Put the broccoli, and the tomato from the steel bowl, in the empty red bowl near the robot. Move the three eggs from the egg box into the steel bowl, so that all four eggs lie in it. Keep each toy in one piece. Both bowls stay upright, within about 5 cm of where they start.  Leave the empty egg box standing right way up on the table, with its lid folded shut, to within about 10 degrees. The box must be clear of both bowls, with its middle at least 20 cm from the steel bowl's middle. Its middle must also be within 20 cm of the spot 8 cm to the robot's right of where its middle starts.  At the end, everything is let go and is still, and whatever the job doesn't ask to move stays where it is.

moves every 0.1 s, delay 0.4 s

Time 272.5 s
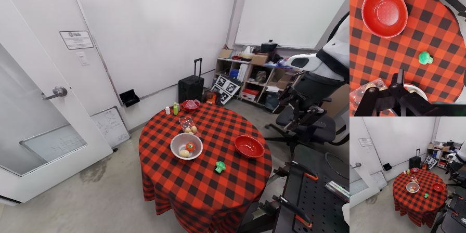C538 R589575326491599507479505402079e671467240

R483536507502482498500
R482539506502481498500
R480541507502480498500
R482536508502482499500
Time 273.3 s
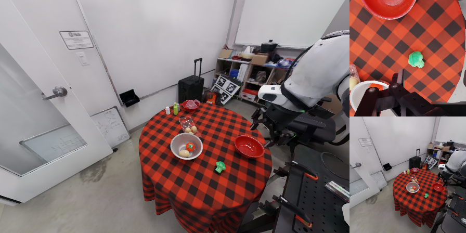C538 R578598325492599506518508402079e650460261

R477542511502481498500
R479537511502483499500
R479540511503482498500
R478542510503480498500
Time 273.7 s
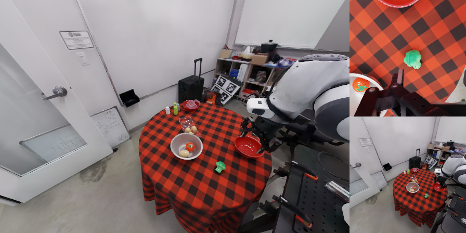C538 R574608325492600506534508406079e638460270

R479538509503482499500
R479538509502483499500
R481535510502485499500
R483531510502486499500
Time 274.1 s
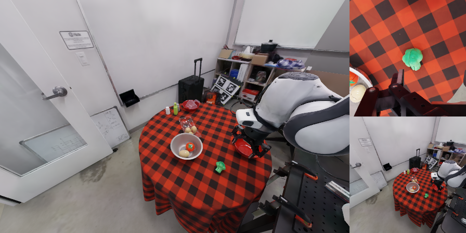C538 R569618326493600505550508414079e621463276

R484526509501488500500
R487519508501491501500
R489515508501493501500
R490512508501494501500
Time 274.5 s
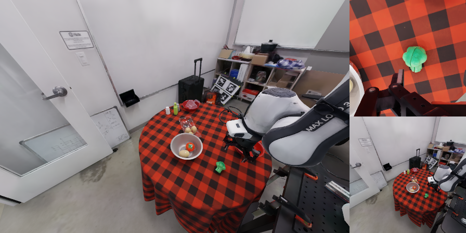C538 R564630327494600505565508425079e608470283

R490510507501494501500
R490509506501494501500
R491509506502494501500
R492509506502494501500
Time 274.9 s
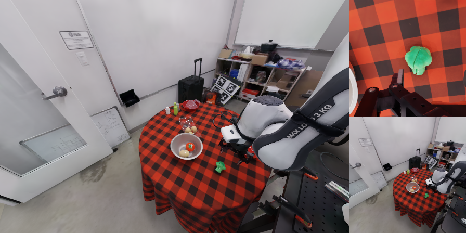C538 R561635327495600505571507430079e603474287

R492508505502494501500
R493506505501495501500
R494503505501497501500
R495501505
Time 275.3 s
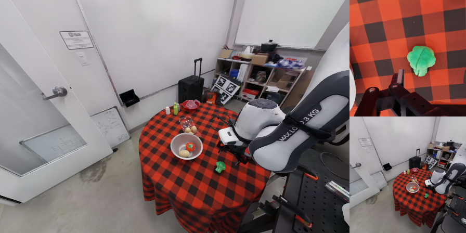C538 R560639328495600505574507433079e600476289

R496499505
R496499505
R496498504
R497499504
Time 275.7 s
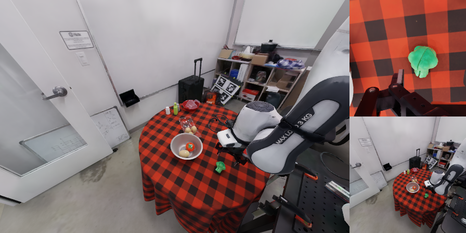C538 R559640328495600505576507435079e598478290

R498499503
R499500501
hold
hold
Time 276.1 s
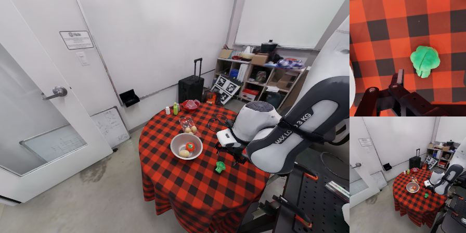C538 R558640328494600506576508436079e598478290

hold
hold
hold
hold
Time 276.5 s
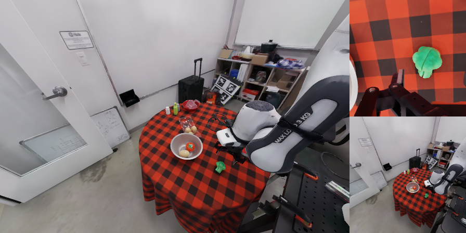C538 R558640329494600506577508436079e597479291

R499511500498501498500
R497522499496503496500
R496533499495503495500
R496539499495504495500
R496538499495504495500
R496533498496505496500
R496525498497504497500
R497519498497504498500
R498515498498504499500
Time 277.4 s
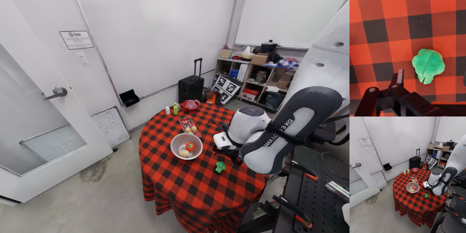C538 R557648329497600503577505436079e594483294

R498512499498504499500
R499511499499503499500
R498510499499503499500
R498510499500503500500
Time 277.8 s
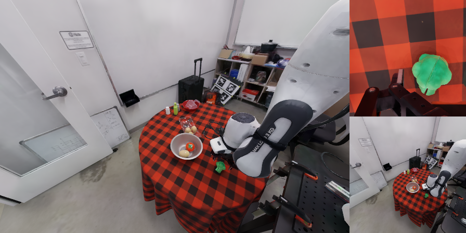C538 R557656329499600501576501435079e589490298

R498509499500503500500
R499506499500503500500
R499504499500503500500
R499502499500503500500
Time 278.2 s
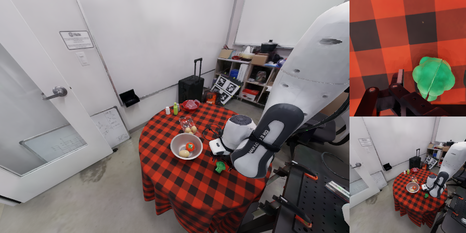C538 R557659329500600500576500435079e587493299

R499500499500503500500
R499500499500503500500
R499500499500503500500
hold
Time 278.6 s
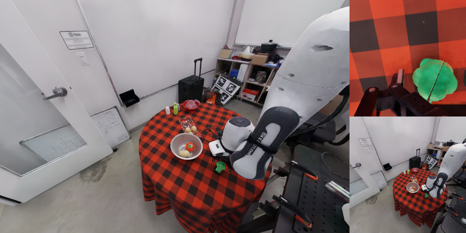C538 R557661329500600500576500435079e587494300

hold
hold
hold
R500500500500500500460
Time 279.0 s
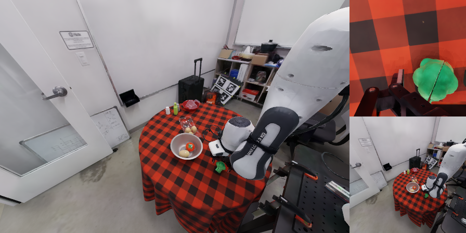C538 R556661329500600500575500434079e587494300

R500500500500500500460
R500500500500500500460
R500500500500500500460
R500500500500500500460
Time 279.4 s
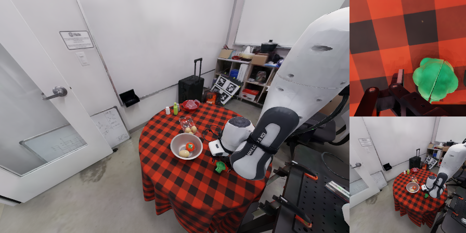C538 R556661328500600500574500433077e587494300

R500500500500500500460
R500500500500500500460
R500500500500500500460
hold
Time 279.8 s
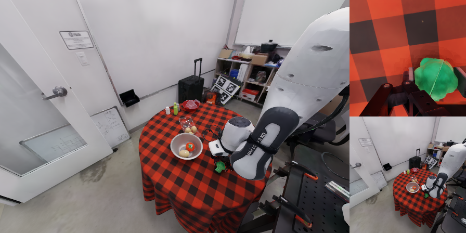C538 R556661329500600500574500433055e587494300

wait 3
R500488500
R500476500501500501490
R503456502502501503490
R508438503503501504490
R523439508503501503490
R537446512502502502490
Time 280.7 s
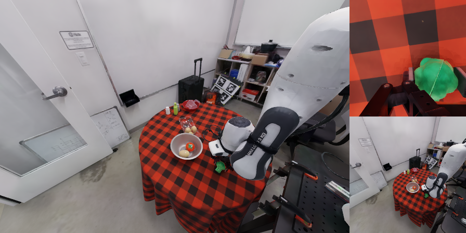C538 R556660329500600501574501433055e588493299

R545458514
R551471517500501499490
R552480519500500499490
R550486519
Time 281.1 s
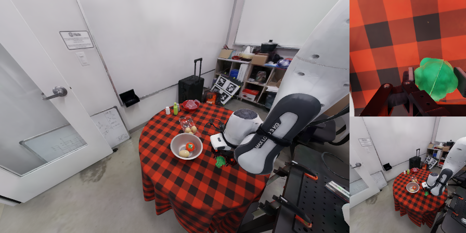C538 R556649332496600504573506432055e593486297

R549489519500499499490
R548490520
R545490519501499499490
R545490520
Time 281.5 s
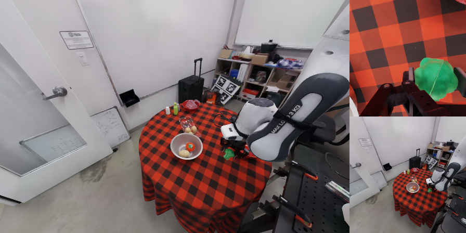C538 R568642338496600505570507429055e602479298

R545490520501499499490
R545490521
R546490522501499499490
R547490522
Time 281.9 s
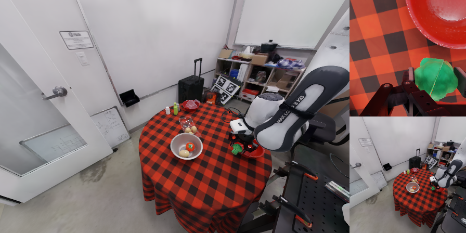C538 R583642346497600505569506428055e610478303

R546491521500499499490
R544497521
R543503521499499499490
R539507520
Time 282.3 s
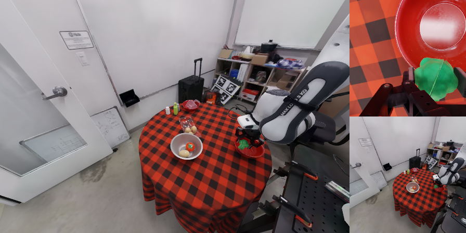C538 R594642352498600506568506427055e616478306

R526520514497499499490
R514529507496499499490
R504533502496498499490
R499532501496498499490
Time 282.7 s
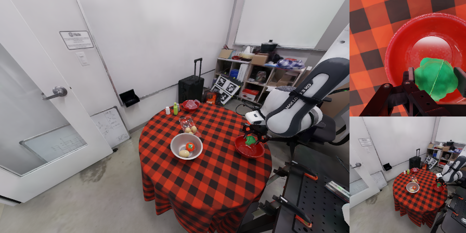C538 R607642358498600506567506426055e622479310

R498527502497498500490
R499522504
R500517504
R502514503
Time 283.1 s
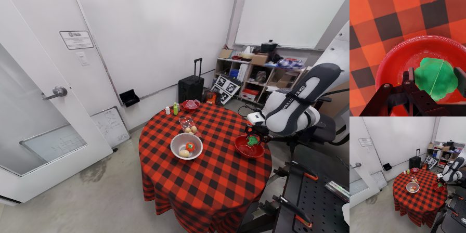C538 R613649360500600503566502425055e624484316

R502512503499498500490
R501511502
R501510503
R501509502
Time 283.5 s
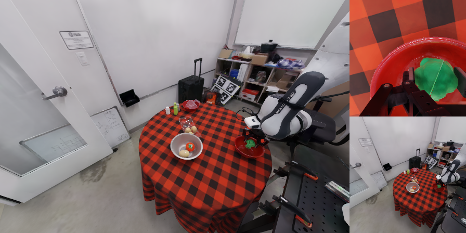C538 R612655360500600501566501425055e623489321

R501506502
R501504502
R501502502
R501500502
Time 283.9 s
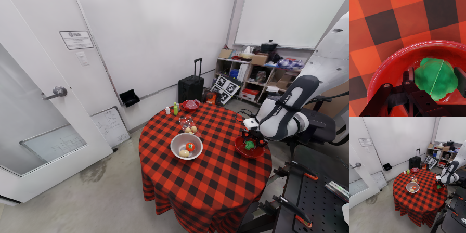C538 R612658360500600500566500425055e623491322

R501500502
R502500501
R502500501
hold
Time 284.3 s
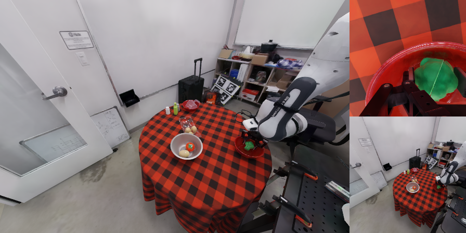C538 R612659360500600500566500425055e623492323

hold
hold
R499500500500500499517
R499500500500500499517
R499500500500500499517
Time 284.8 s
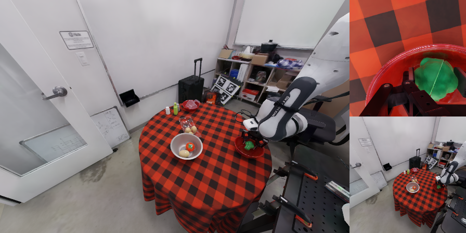C538 R612659361500600500567500425055e623492323

R500500500500500499510
hold
hold
hold
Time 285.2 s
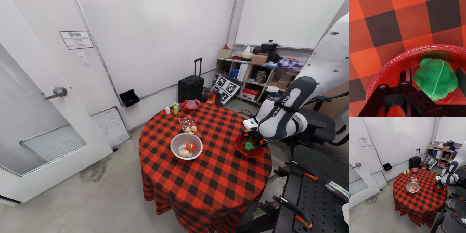C538 R612659361500600500567500426071e623492323

R502500500
hold
hold
hold
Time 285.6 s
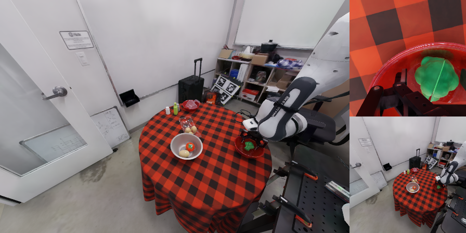C538 R612659361500600500568500426072e622492323

hold
hold
hold
hold
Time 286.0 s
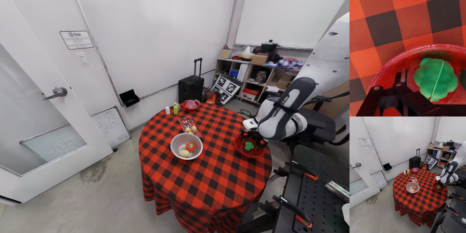C538 R612659361500600501567500426072e622492323

hold
R500487499499501500505
R500475499499501500505
R498453499499501500505
R497433499
R484433496
R473442492
R464455489500501501500
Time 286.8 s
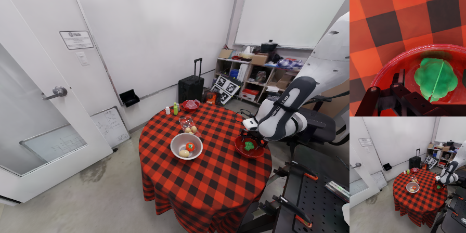C538 R612658361501600500567500426077e622491322

R459472488
R457484489
R455492491500502501500
R467495494
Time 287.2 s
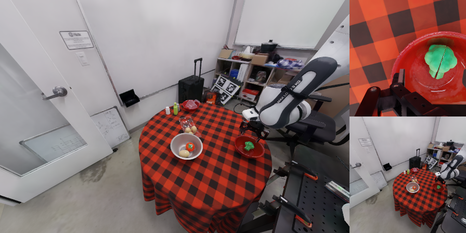C538 R607643364500600500567500425077e623481312

R466496497
R464498499
R457500500499502500500
R465501500
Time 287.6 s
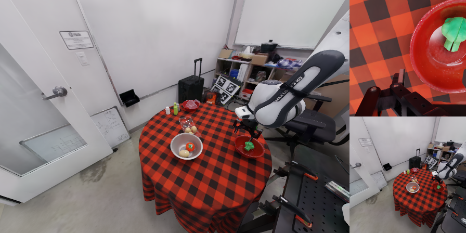C538 R592638361499600502566502425077e618478307

R463503500499502501500
R462503501
R457503501500503501500
R466503501
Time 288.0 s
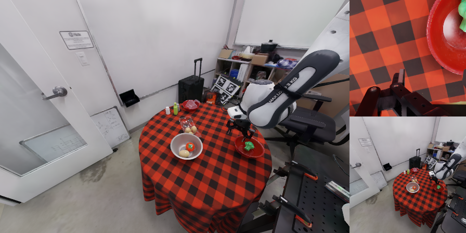C538 R581637361499600502565502424077e614478305

R463503500
R461503501
R456503502499502500500
R466503502
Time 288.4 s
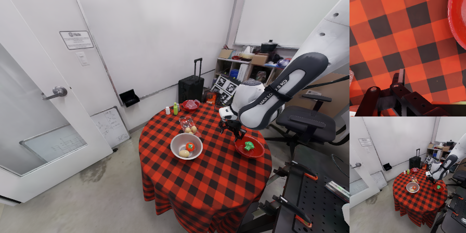C538 R569637361498600503564503423077e609480305

R464504502
R462504502499502500500
R456503503500503501500
R465503502
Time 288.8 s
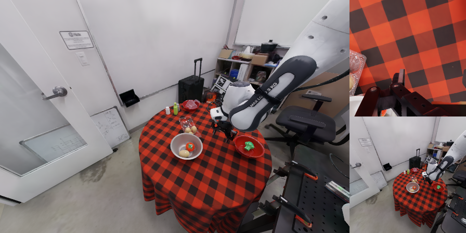C538 R558637361497600503563504423077e604483304

R464504502
R462504502
R456504503499502500500
R465503503
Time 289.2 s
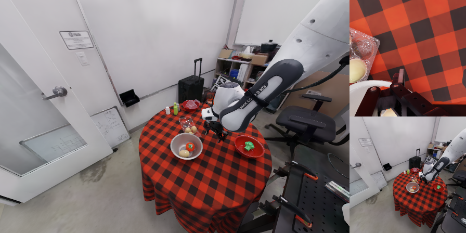C538 R546638361497600504562505422077e600486304

R465504502
R467504503500502500500
R468504503
R471504503
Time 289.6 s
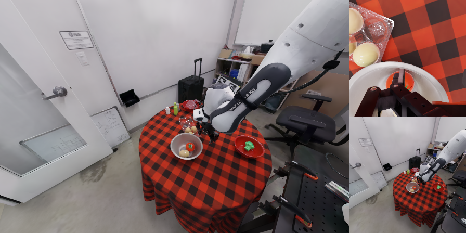C538 R537638361496600504561505421077e595489304

R477504503
R482503504499502500500
R485503505
R488502504
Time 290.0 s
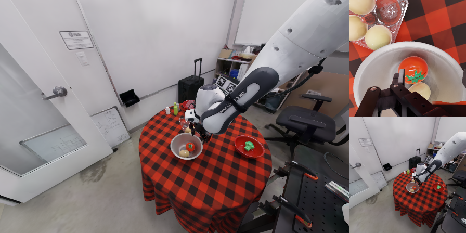C538 R525638361496600504560506421077e591493303

R489502503
R489502502
R489502501
R489501501
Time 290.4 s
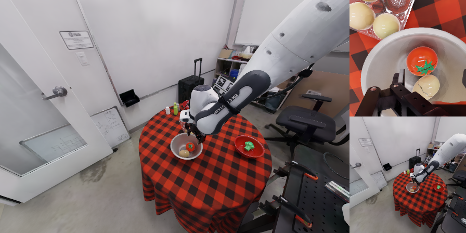C538 R521639361495600504560506420077e589495303

R493501501
R496501501
R499501501
R500501501
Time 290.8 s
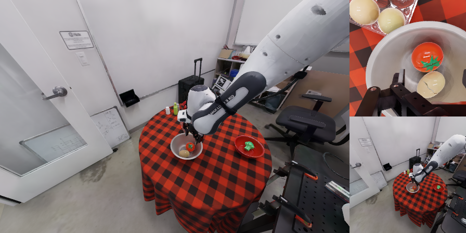C538 R517639362495600504560506420077e588497303

hold
hold
hold
hold
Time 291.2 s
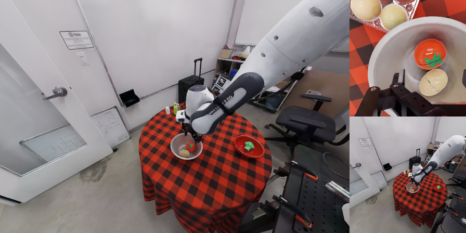C538 R516639362495600504560506420077e587497303

hold
hold
hold
hold
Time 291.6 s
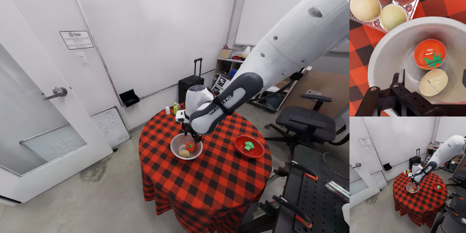C538 R516639362496600504559505420077e587498303

hold
hold
R500511500500501499500
R501522500500503498500
